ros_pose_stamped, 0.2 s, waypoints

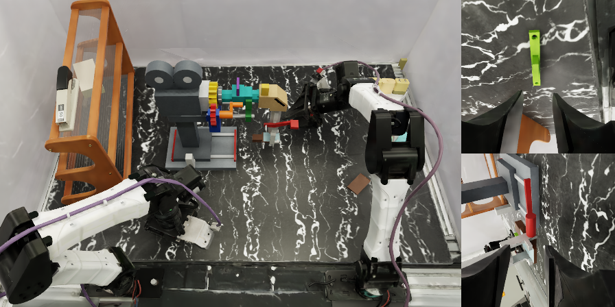R 445 -136 97, 16 86 -48, -5 -48 -88, 37. L 129 203 73, 0 1 -100, -93 36 1, 30. Camera -172 -4 921, 52 4 -85, 2 -100 -4
right_pose: {position: {x: 0.4446, y: -0.1356, z: 0.0974}, orientation: {x: -0.858, y: 0.064, z: -0.056, w: 0.506}}
right_gripper: {position: 0.0374}
left_pose: {position: {x: 0.1294, y: 0.2032, z: 0.0728}, orientation: {x: -0.566, y: 0.824, z: 0.004, w: 0.000}}
left_gripper: {position: 0.0303}

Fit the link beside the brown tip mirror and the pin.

right_pose: {position: {x: 0.4446, y: -0.1356, z: 0.0973}, orientation: {x: -0.858, y: 0.064, z: -0.056, w: 0.506}}
right_gripper: {position: 0.0380}
left_pose: {position: {x: 0.1305, y: 0.2040, z: 0.0667}, orientation: {x: -0.566, y: 0.824, z: 0.004, w: 0.000}}
left_gripper: {position: 0.0420}
